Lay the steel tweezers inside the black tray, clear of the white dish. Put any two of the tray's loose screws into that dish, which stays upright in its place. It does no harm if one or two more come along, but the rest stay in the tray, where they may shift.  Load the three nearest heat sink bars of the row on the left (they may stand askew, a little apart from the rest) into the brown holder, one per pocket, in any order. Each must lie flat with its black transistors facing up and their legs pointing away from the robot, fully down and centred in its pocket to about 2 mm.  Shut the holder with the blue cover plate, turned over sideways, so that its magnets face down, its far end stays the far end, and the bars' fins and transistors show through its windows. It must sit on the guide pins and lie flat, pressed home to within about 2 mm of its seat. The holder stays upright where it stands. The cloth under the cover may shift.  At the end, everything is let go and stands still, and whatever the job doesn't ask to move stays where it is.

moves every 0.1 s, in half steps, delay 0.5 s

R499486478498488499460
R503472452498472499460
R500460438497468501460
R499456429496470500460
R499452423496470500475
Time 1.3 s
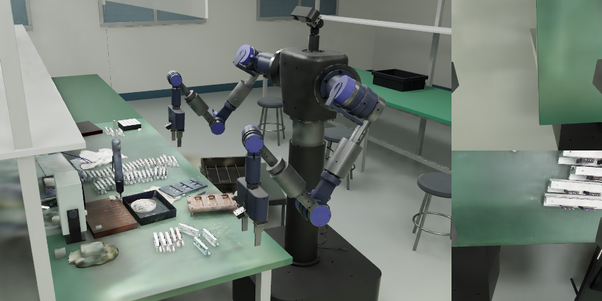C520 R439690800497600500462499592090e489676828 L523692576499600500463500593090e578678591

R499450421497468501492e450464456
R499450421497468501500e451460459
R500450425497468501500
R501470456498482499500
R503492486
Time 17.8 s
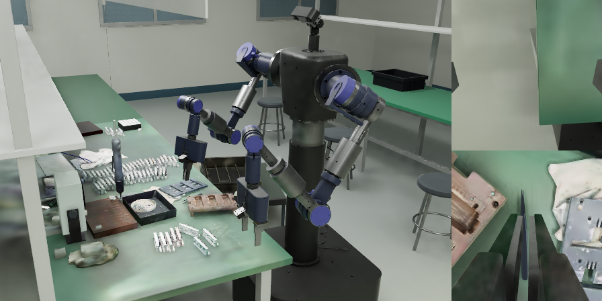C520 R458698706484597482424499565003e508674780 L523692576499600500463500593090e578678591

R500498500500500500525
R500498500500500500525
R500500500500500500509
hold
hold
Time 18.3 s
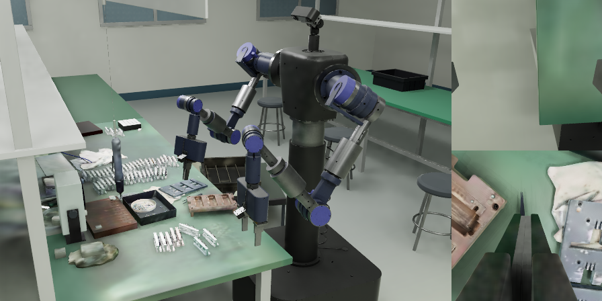C520 R458698706484597482424499565000e508673779 L523692576499600500463500593090e578678591

hold
R508528507e515514518
R528592528500496500500e546542560
R549634546500492500500e571558590
R546610543501494498500e561544576
R524550522e528518534
R506510507
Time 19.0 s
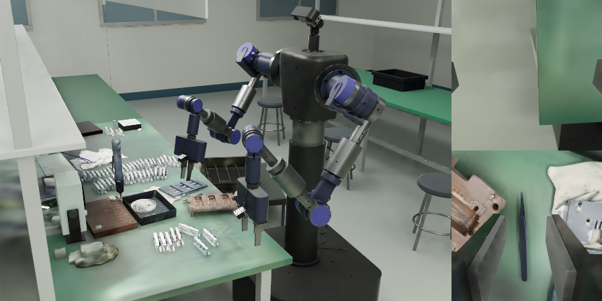C520 R458699706484597482424499565025e509674781 L523692576499600500463500593090e578678591

hold
hold
hold
hold
R500504500
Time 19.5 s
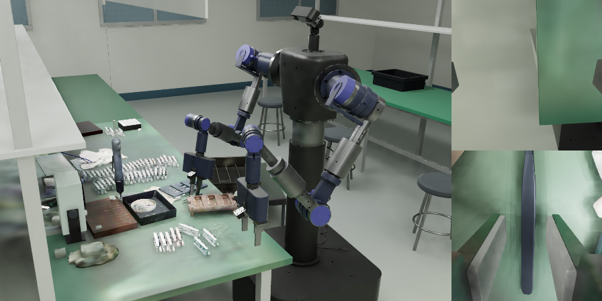C520 R466721714485597482421500561025e520683794 L523692576499600500463500593090e578678591

R500506500
R501504503
R501504503
R500506500
R500504500e490502509
R499504502e490502511
R499506502
R500504500
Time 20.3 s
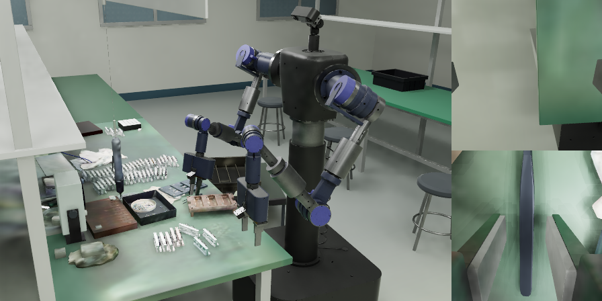C520 R466721714485597481421500561025e520683795 L523692576499600500463500593090e578678591

R502504501
R500506500
R500506500
hold
R500504500
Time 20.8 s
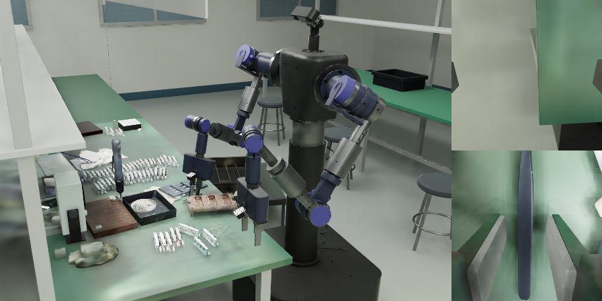C520 R466722714485597481421500561025e519683796 L523692576499600500463500593090e578678591

R500504500
R500504500
R500504500
R500500500
hold
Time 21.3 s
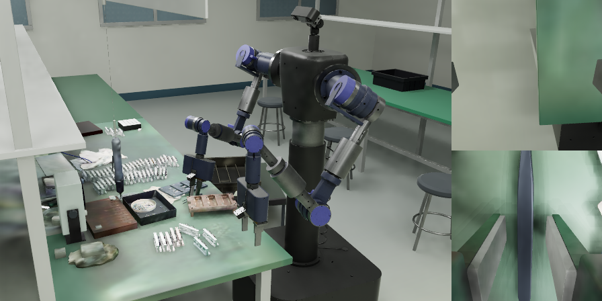C520 R466723714485597481421500561025e519683796 L523692576499600500463500593090e578678591

R499500502
R499498502
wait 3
R500498500500500500495
R500498500500500500495
R500500500500500500493
R500500500500500500493
R502500501500500500493
R500500500500500500494
R500500500500500500495
R500500500500500500495
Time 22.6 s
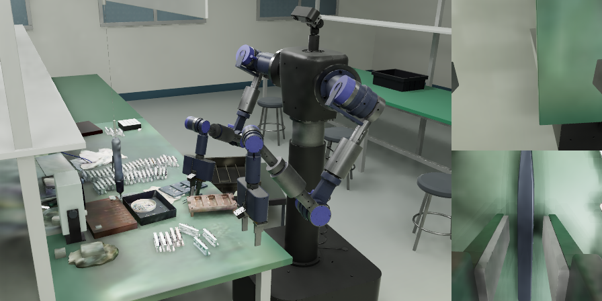C520 R466724714485597481421500561019e519683796 L523692576499600500463500593090e578678591

R500500500500500500495
R500500500500500500507
hold
R500494500
R500488500
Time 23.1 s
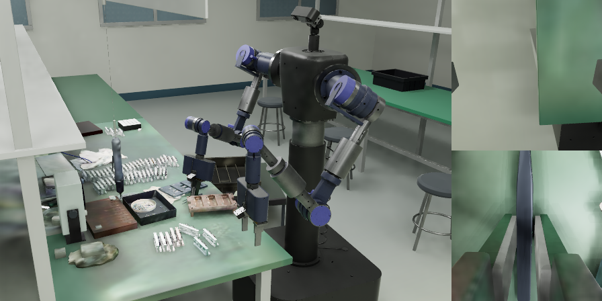C520 R466724714485597481421500561011e519683797 L523692576499600500463500593090e578678591

R500470500
R500454500
R499442497
R499436497
R498462499
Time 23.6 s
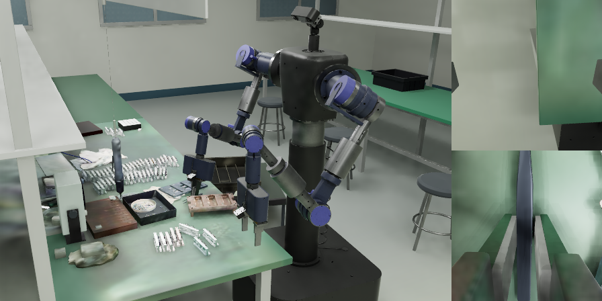C520 R467723714485597481421500561011e519683796 L523692576499600500463500593090e578678591

R500492500e489498502
Re492500505
hold
hold
hold
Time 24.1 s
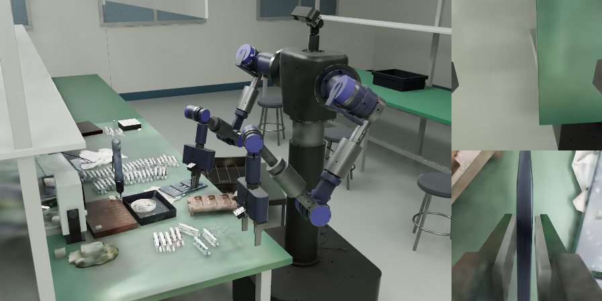C520 R466710714485597481421500561011e516681792 L523692576499600500463500593090e578678591

R477478476500506500500
R453456455500512500500
R469470469500508500500
R493490491
hold
hold
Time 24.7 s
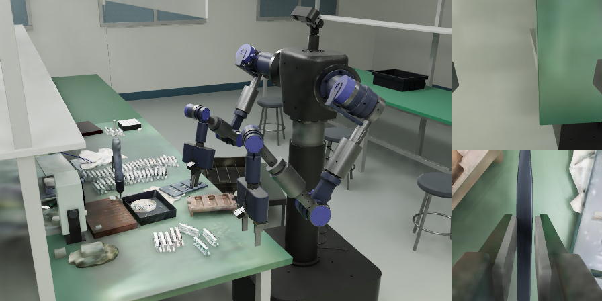C520 R466709714485597482422500562011e514681791 L523692576499600500463500593090e578678591

hold
R493502495e496498499
R477506481500504500500e487490489
R459508461500510500500e476480474
R442510444498514499500e467468462
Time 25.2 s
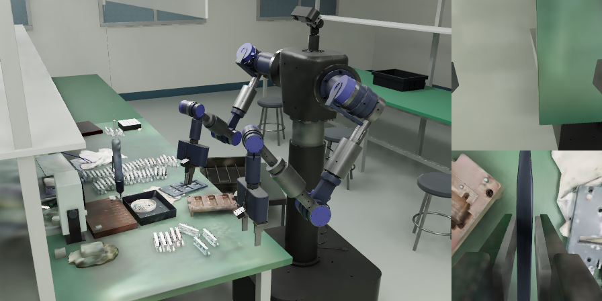C520 R460704709484597482425500566011e509676784 L523692576499600500463500593090e578678591

R433508434498516499500e460458453
R428508431500518500500e456448447
R428506429499518502500e456442445
R431506432499518502500e457438448
R437504440500516500500e460436451
R448500451500514500500e467440456
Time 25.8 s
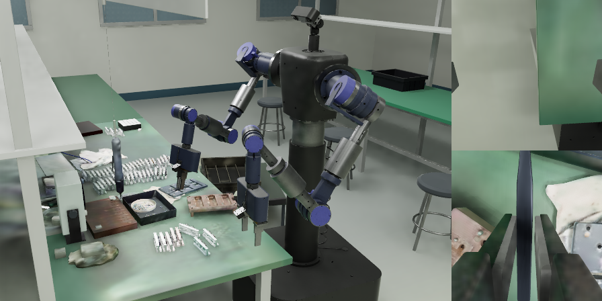C520 R451707700484597483430501572011e504671778 L523692576499600500463500593090e578678591

R459500461501512503500e475448465
R470498472501508503500e482460474
R483498483e488474485
R494498493e496490494
hold
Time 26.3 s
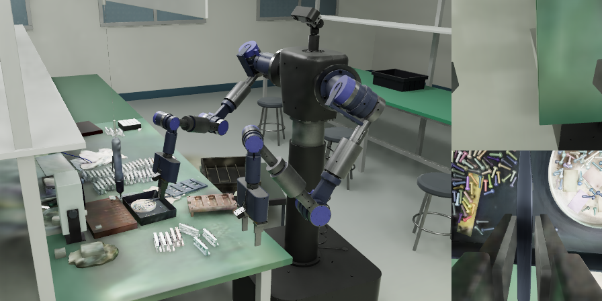C520 R433710683481597486443500582011e493656765 L523692576499600500463500593090e578678591

hold
hold
hold
R499524497e502502501
R496570499e505508504
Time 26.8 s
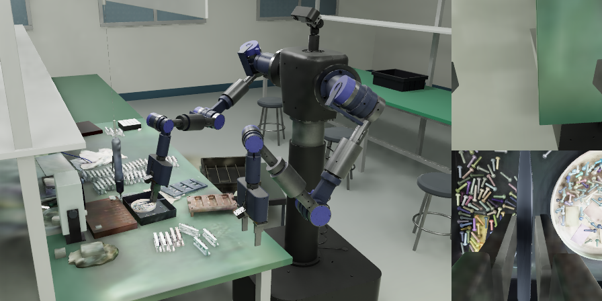C520 R427710678479597488448499585011e489648760 L523692576499600500463500593090e578678591

R497576501e507510505
R501540503e503506503
R502508501
hold
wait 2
R500500500500502500514
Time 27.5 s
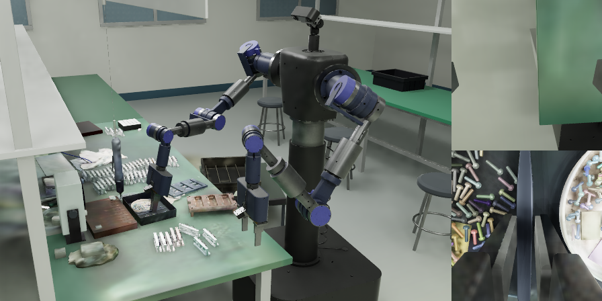C520 R427721678479597488448499585011e490650761 L523692576499600500463500593090e578678591

R500500500500502500509
R500498500
hold
R500476500
R500454500
R504438512
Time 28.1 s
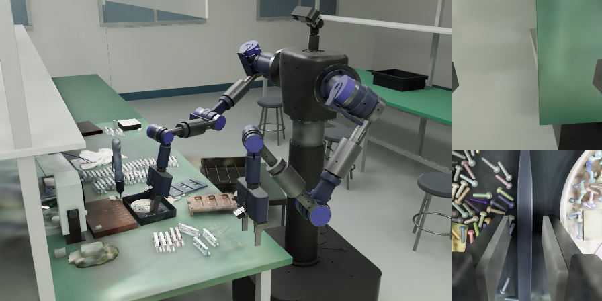C520 R427722678479597488448499586021e490650761 L523692576499600500463500593090e578678591

R512428526
R508458518
R502494507
hold
hold
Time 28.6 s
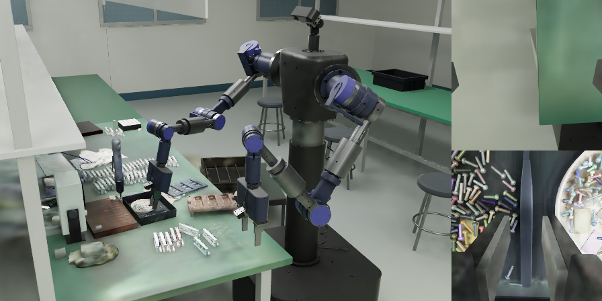C520 R427715678479597488448499586020e490649761 L523692576499600500463500593090e578678591

hold
R502502505e500504504
R507504522500500496500e501516515
R512508547501498492500e502530530
R521510570503498492500e505544544
R531512588503498491500e509552557
R540514604504496489500e512558566
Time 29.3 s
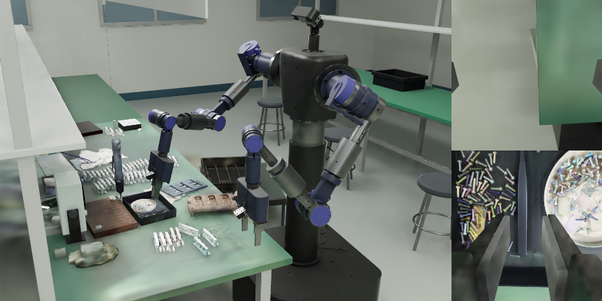C520 R429707680479597488448500586020e490652763 L523692576499600500463500593090e578678591

R548512618506494489500e516560576
R558510626506490489500e519558582
R567508629508488490500e524556586
R570506628510490491500e526548584
R572502623509488493500e528542581
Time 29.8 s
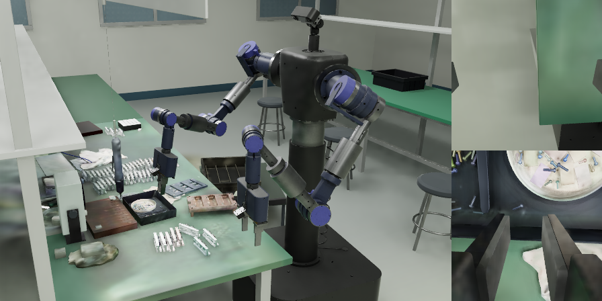C520 R434709697486598489446502584020e492661773 L523692576499600500463500593090e578678591

R569500609508488495500e526534574
R561500593508490495500e523526564
R546498571508490496500e517518547
R527498542503494499500e511510528
R509500516e504504512
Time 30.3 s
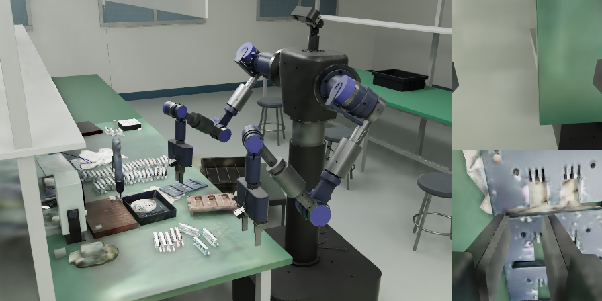C520 R451710730496600495438501579020e497676794 L523692576499600500463500593090e578678591

hold
hold
hold
hold
L500498500500500500468
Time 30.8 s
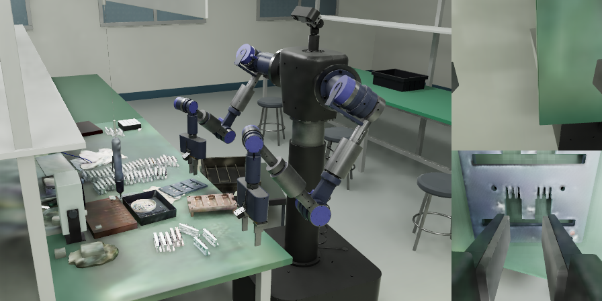C520 R463709749499600500432500573020e502681808 L523692576499600500463500593090e578678591

L500498500500500500468
L500500500500500500486
hold
hold
hold
hold
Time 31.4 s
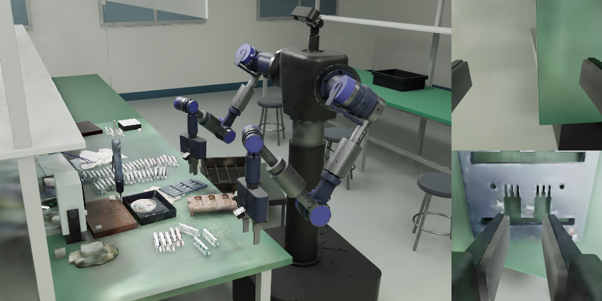C520 R464709749499600500432500573020e502681808 L523692576499600500463500593066e578678591

L499502497498498499500e500500500
L496508494492492499500e504502500
L491514490484486498500e511502498
L488522487477480498500e516504497
L483526483470476502500e520506499
L479528482462476505500e524506498
L475528482456476509500e527506497
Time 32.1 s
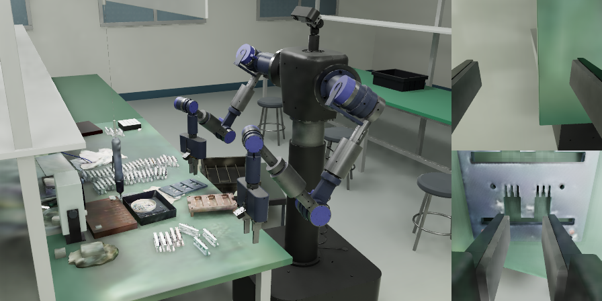C520 R464709749499600500432500573020e502681808 L522692575499600499461501592059e578678591

L471526485452478514500e530506498
L466522494449484522500e532506501
L460518509451490529500e535508502
L456514526453498534500e535508502
L455510547458506540500e537508503
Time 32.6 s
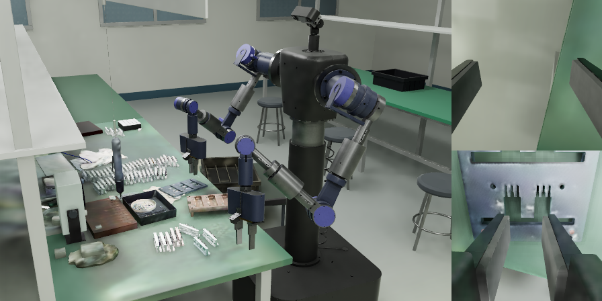C520 R464709749499600500432500573020e502681808 L517698571500596471442524578059e583679591

L455508569464516544500e539508504
L459508594471524545500e540508506
L469508612478528543500e535506509
L481510627485534541500e536506507
L492512636493538536500e536504507
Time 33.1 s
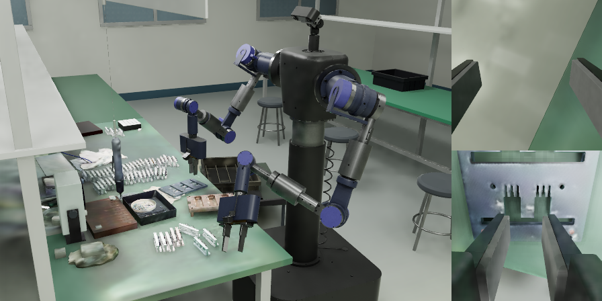C520 R464709749499600500432500573020e502681808 L506702574482571432425535556058e591681591

L505512632499536532500e531504507
L514514624501534526500e525504507
L518512607504528518500e521502506
L516508578504520512500e515502506
L510504547502512507500e510500502
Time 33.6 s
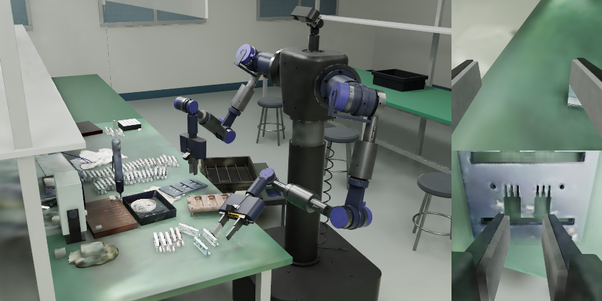C520 R464709749499600500432500573020e502681808 L497704603441539430429515569058e601682593

L505502517e504500500
hold
hold
hold
hold
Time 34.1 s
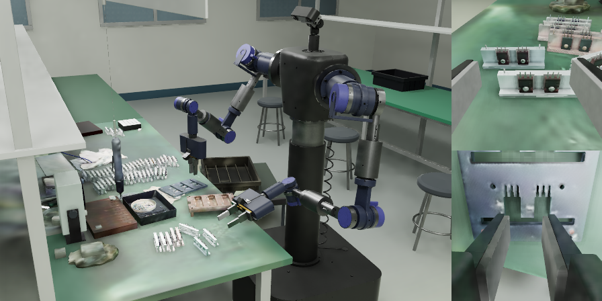C520 R464709749499600500432500573020e502681808 L500707630419526448447501585058e606683595

L482524496500502500500e493498495
L449568481502504501500e478496490
L445574475e474496490
L474534484e487498495
L495506496
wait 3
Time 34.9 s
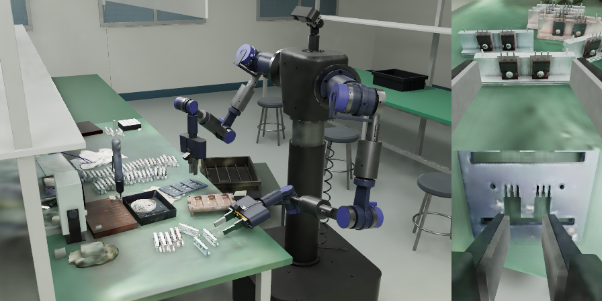C520 R464709749499600500432500573020e502681808 L495716629417526451449500586058e605683594

L492500497e496500499
L479498492e487500501
L478496490500498500500e487500501
L489498494e492500504
hold
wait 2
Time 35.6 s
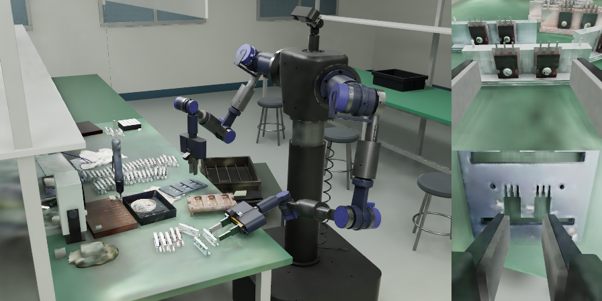C520 R464709749499600500432500573020e502681808 L491719627417526451449500586058e603683593

hold
L500500500500500500469
L500500500500500500469
L500500500500500500482
L500498500500500500482
L500498500500500500482
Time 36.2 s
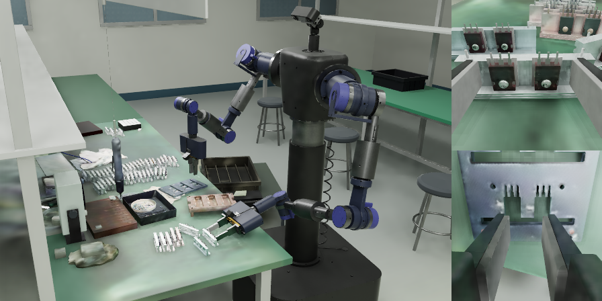C520 R464709749499600500432500573020e502681808 L489718626417526450449500586058e601682593

L500494500
L500488500
L504474501
L508462503
L501470515504502484490
L492480527509504471490
L489478534514504469490
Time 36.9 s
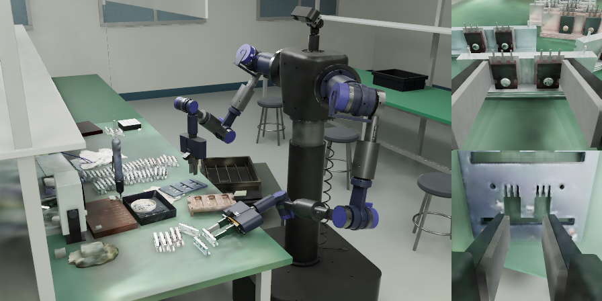C520 R464709749499600500432500573020e502681808 L489718626417526450449500586046e601682594

L488476538514506469490
L487472542514506469490
L486472544512504468490
L485468548512504468490
L485468552514506469490
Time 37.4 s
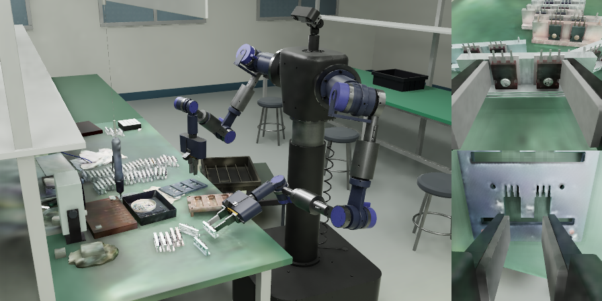C520 R464709749499600500432500573020e502681808 L489711630421540453451505587046e599683595

L484464554514506469490
L484464554512504468490
L482462555511504470490
L481460557512506468490
L483458558512506468490
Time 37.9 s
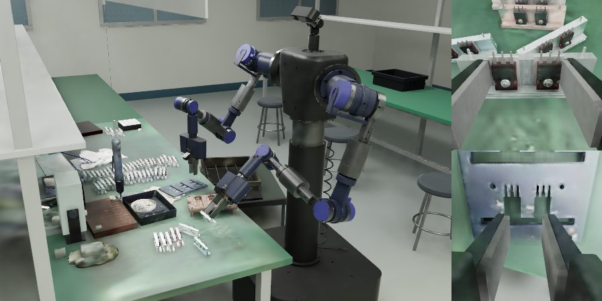C520 R464709749499600500432500573020e502681808 L486704641436567462457510590046e586683608

L483458558512506468490
L483460558512506468490e407434538
L483458558512506468490e409426526
L481458553512506468490
L482458553511504470490
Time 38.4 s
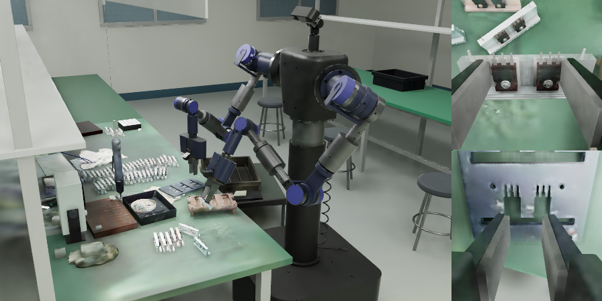C520 R464709749499600500432500573020e502681808 L482695655459587473465512593046e565675626

L484460556512506468490e428416522
L484462554512506468490e430408510
L488474526506504483490
L494488504
hold
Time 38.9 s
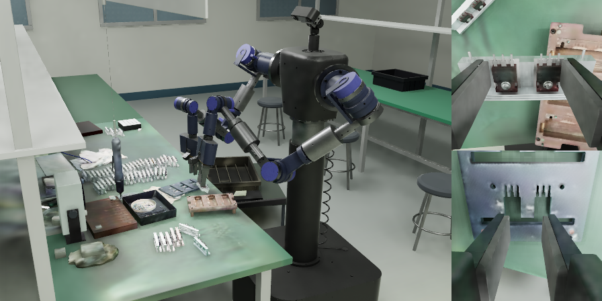C520 R464709749499600500432500573020e502681808 L477685670487598485473511596046e543658637

hold
hold
L498510506501502498490e499498502
L495538519501504492490e495492502
L493570531504506484490e490484503
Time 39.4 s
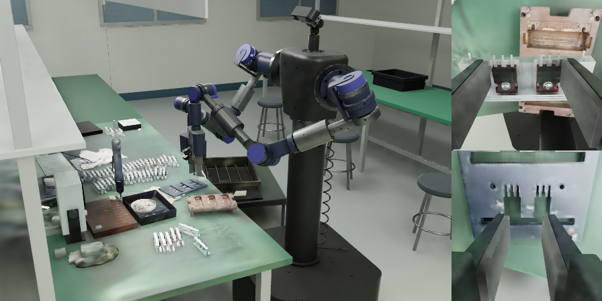C520 R464709749499600500432500573020e502681808 L474679678503600491478509597046e532644641

L493590530505506481490e489482502
L494592521506502483490e489482502
L495576513505498487490e491484501
L498548506503496491490e493488502
L498516499e497496501
L498502499
hold
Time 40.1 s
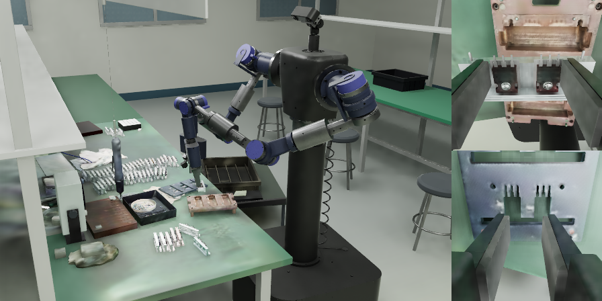C520 R464709749499600500432500573020e502681808 L474696684515599494483509598046e531642642

hold
hold
L496508500500502506490e505508498
L484522503497504514490e511520493
L482526502497504514490e512518496
